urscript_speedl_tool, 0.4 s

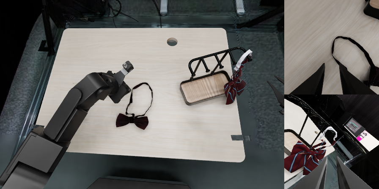R 367 501 242, -49 9 87, 65 -62 43, 20. L -105 605 284, 39 85 35, 64 2 -77, 33. Camera 666, -6 92 39, 100 7 0

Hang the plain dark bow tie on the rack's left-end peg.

speedl(in_tool([-0.003, 0.000, 0.000, 0.00, 0.01, -0.01]), a=5) # right
rq_move(200) # right
speedl(in_tool([0.048, -0.008, 0.023, -0.09, -0.03, 0.14]), a=5) # left
rq_move(168) # left
